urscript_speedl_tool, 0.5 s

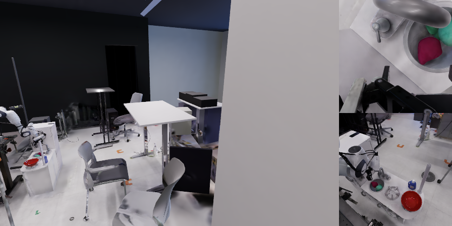R -1964 1157 2348, 9 98 19, -43 21 -88, 87. Camera 1276, 0 26 96, 100 0 0

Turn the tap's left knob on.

speedl(in_tool([0.018, -0.027, 0.016, 0.00, 0.03, -0.02]), a=5)
rq_move(0)
